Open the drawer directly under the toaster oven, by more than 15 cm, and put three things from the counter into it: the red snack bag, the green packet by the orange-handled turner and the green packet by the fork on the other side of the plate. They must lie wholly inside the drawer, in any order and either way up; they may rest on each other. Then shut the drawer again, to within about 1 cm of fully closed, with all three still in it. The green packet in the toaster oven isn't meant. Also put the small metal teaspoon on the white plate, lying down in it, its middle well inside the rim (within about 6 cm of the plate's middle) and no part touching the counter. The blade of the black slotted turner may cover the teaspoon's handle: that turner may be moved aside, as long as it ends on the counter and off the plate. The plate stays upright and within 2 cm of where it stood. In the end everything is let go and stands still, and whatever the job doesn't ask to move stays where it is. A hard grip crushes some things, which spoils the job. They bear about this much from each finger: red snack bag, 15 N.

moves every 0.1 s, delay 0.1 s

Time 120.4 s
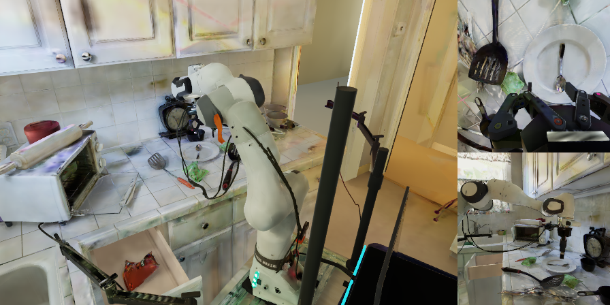C528 R476659588509599492400509501079e504577479

R525502520489509504508
R527503523489510505500
R530502524488511505500
R525500521489509504500
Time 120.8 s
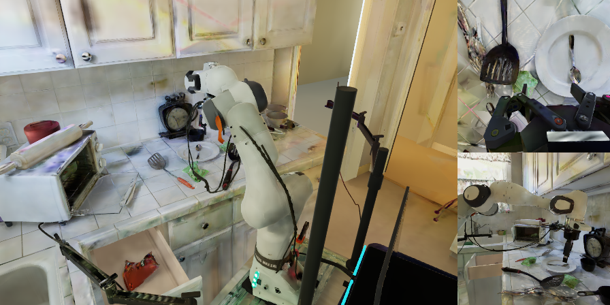C528 R486660593502598480401505513087e508585489

R528500523489511505500
R527500522489511504500
R525500520490511504500
R519501517492508502500
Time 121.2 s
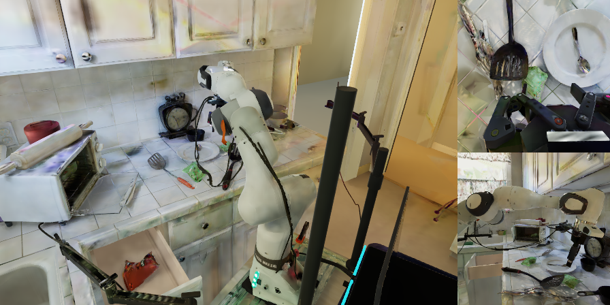C528 R494660598494595469403501524087e516597501

R512501514496504501500
R509498510500504501500
R505496505500504500500
R504496501499503500500
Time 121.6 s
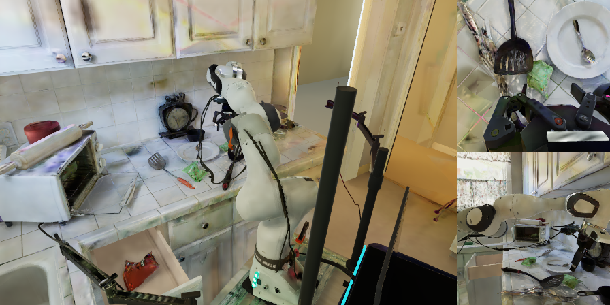C528 R498661602491594468404500528087e523609508

R503496499
R503497498
R504497497498502500500
R505497497498502500500
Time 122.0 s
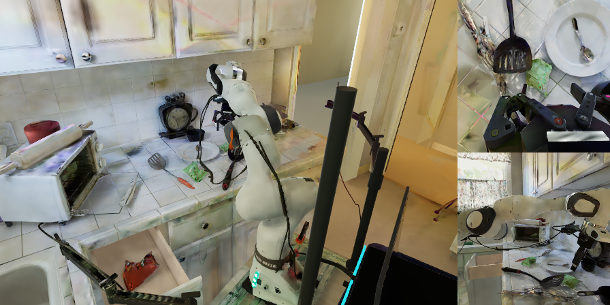C528 R497661602490594468404500528087e524611509

R506498498
R505498500
R503499500
hold
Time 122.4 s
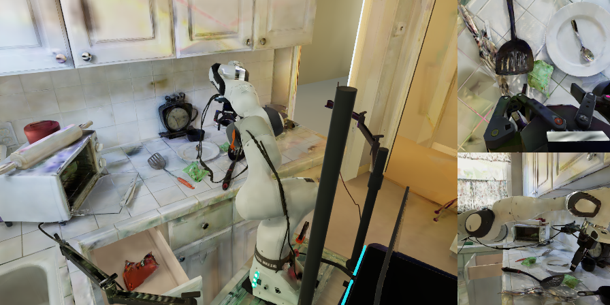C528 R499660602489594467405499530087e526613510

hold
hold
hold
hold
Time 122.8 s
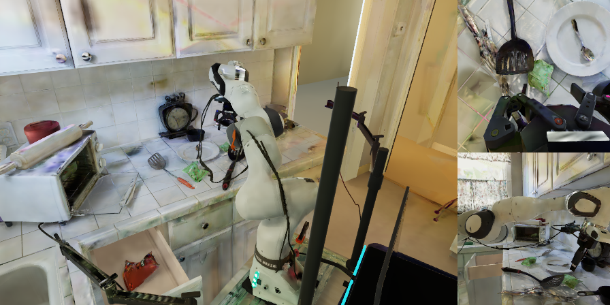C528 R499660602490594468405500530087e526614510

hold
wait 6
R506509499501502499500
R509514501502503499500
R511516500504503499500e476440472
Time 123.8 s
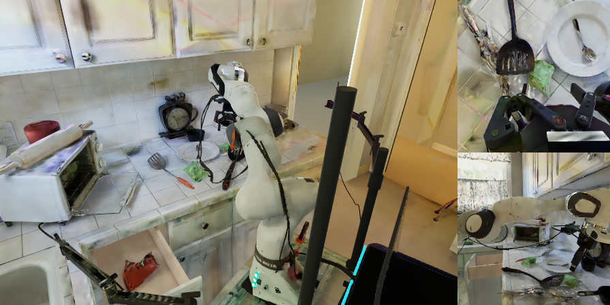C528 R500663602491594468405502531087e524611509

R510518495504502500500e475436469
R510519486503502500500
R509516483
R506518483
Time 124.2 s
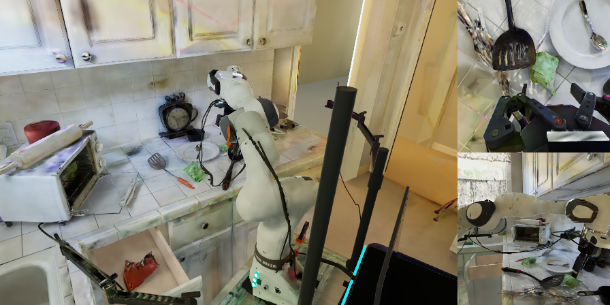C528 R502669603493596472406503534087e519602505

R503516486
R501514489501498503500
R501509492502498502500
R500506495502498502500
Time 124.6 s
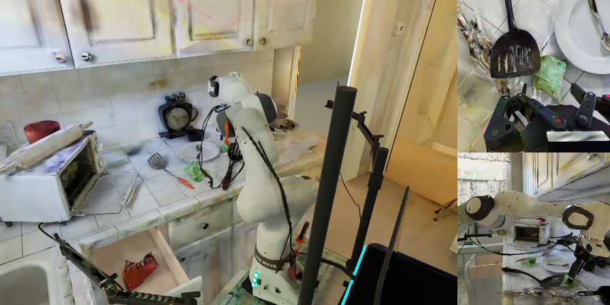C528 R502675600492595470406503535087e517597502

R500504497502498502500
R501504498503498502500
R501505499503498502500
R500505498503498502500
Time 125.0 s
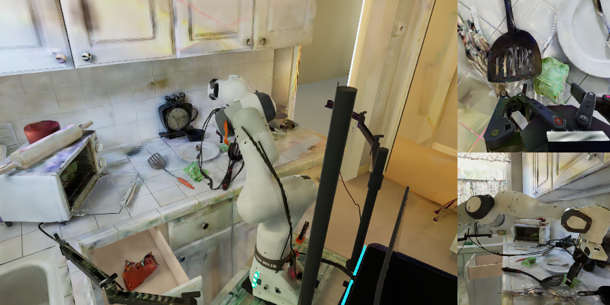C528 R502677599492595470406503535087e516596501

R500505498503498501500
R500502499503498501500
R501499500503498501500
R501497501503498501500
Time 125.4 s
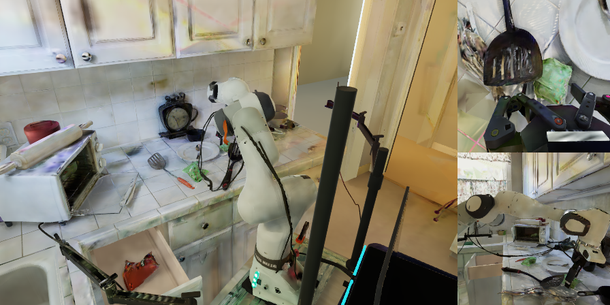C528 R501680597492595470406503535087e515595500

R502495502503499502500
R502495503503499502500
R502495503503499502500
R501496502
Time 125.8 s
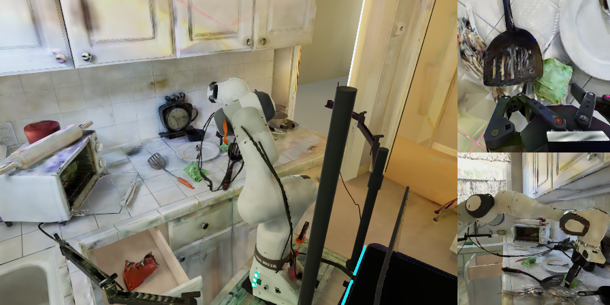C528 R502679598492595471406502534087e515594499

R500497501
hold
hold
hold
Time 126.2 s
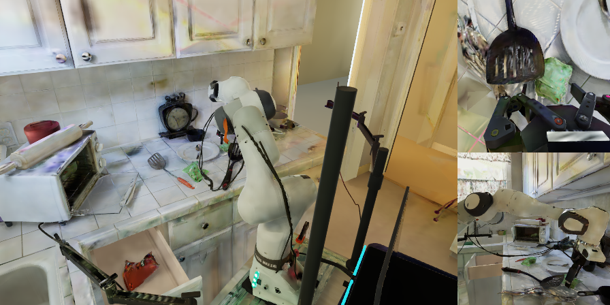C528 R502678598491596472406501534087e515593499

hold
hold
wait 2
R499501501500500500460
R499501501500500500460
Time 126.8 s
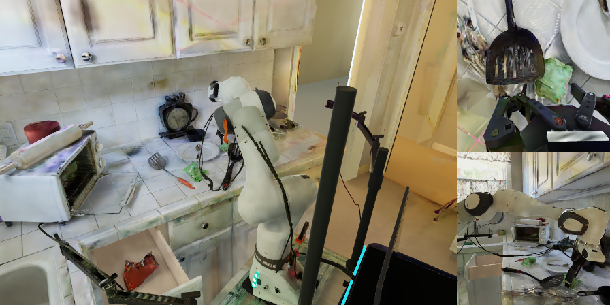C528 R502678598491596472406501534084e515592499

R499501501500500500460
R499501501500500500460
R499501501500500500460
R499501500500500500460
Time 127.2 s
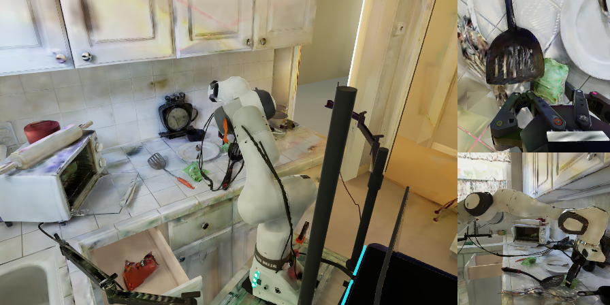C528 R502678598491596472406501534062e515592499

R499501500500500500460
R499501501500500500460
R500501501
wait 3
R498500507
R496498514
R495492518501500499490
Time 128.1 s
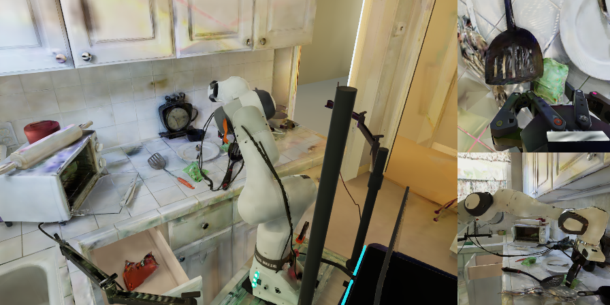C528 R501678599491596473406500533062e515593499

R496486520502500498490
R497474514505501497490
R499464509508502496490
R501447502513502494490
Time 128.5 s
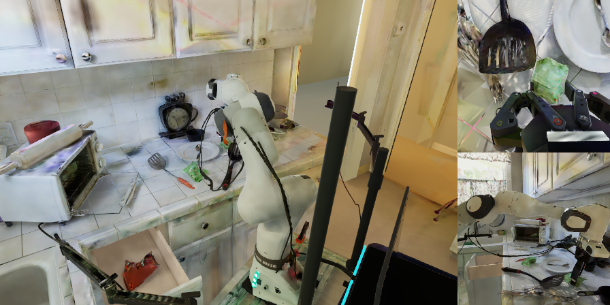C528 R500673605493598480405499532062e514592498

R502433497517502492490
R502445489512502494490
R501464483506502496490
R503486484502502498490
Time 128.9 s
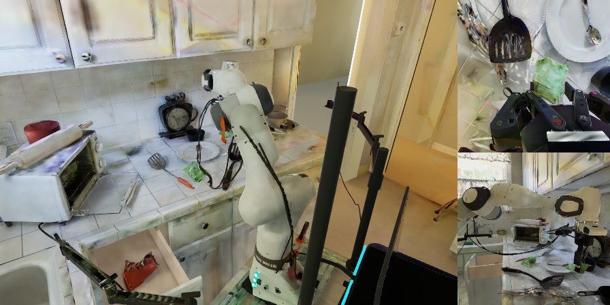C528 R498658606497600493405499531062e513586493

R507499488500502498490
R507502491500502498490
R506500493500502498490
R502496494
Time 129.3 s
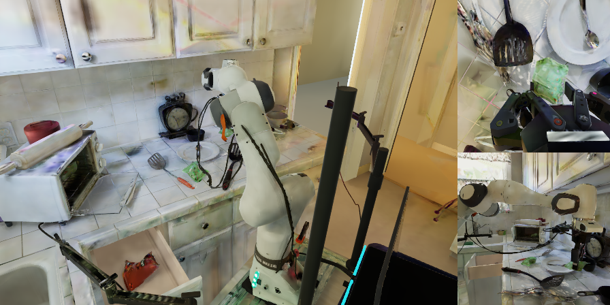C528 R501659604498600493406501533062e513582489

R499494495
R498495497
R498497499
hold
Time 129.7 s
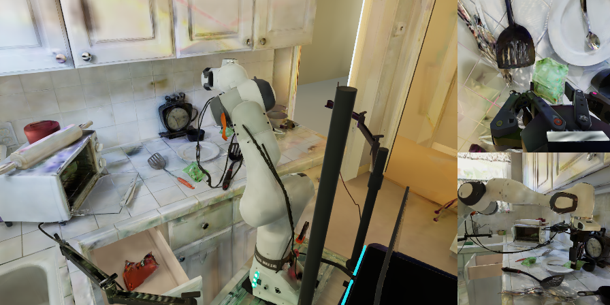C528 R500657603498600493406501533062e513580488

R500502502
R501502502
R501502502
R501501502
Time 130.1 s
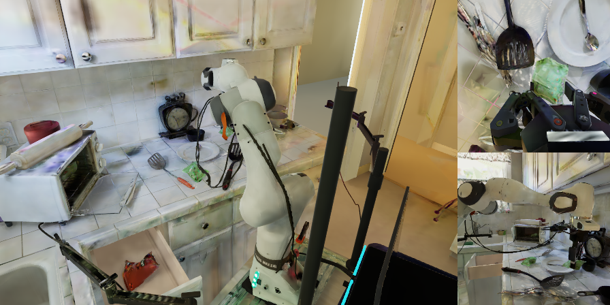C528 R500657603498600493406501534062e513580488

R501500503
R501500502
R501500502
R500500502
R500500502
R499500502
R494499488500494499490
R488499475499489499490
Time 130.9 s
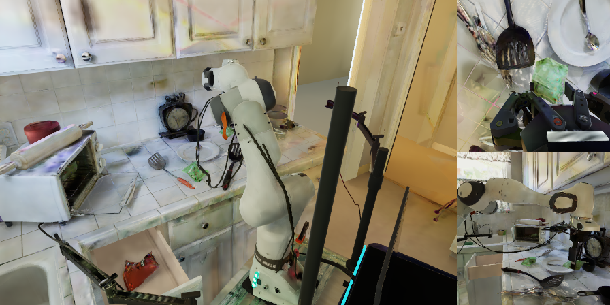C528 R500657603498600493406501533062e513579487

R482498461499484499490
R485498463499486500490
R485497456499485500490
R486497451498483501490
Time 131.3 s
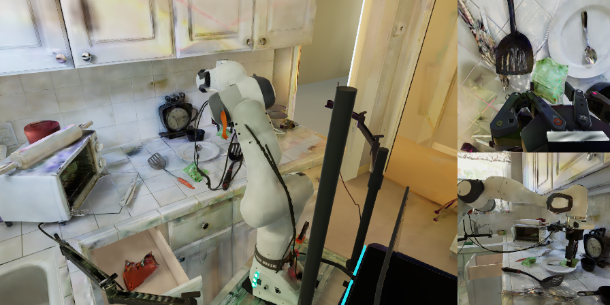C528 R495657596502600493402504522062e512575482

R486498446498481501490
R489499455498485501490
R489499453498485501490
R489499452498483501490
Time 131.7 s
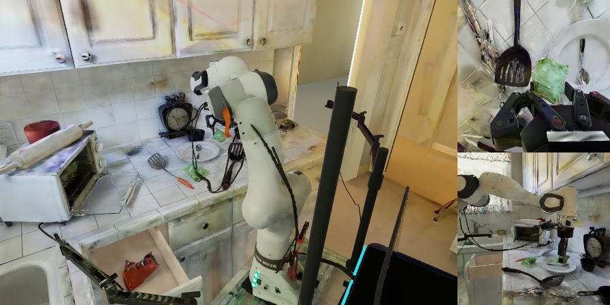C528 R490657585505600492400505508062e513569474

R487499447498481501490
R490499457499485502490
R489498455499485502490
R490499453499484502490
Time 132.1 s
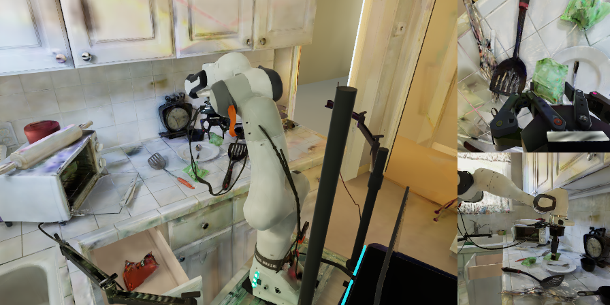C528 R485656574507599491400506493062e516564467

R488499448498481501490
R492499458499485501490
R491499456499485501490
R491499455498484501490
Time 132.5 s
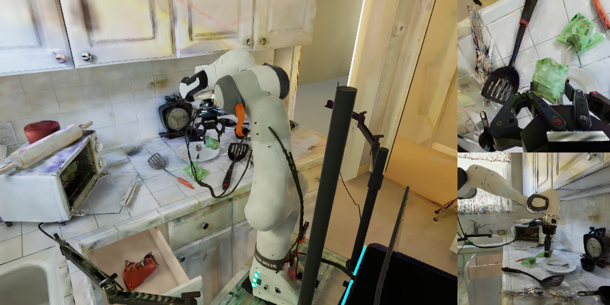C528 R481656563509599492403507478062e520560461

R489500450498482501490
R492500460498485502490
R492500458498485502490
R493500457498484501490
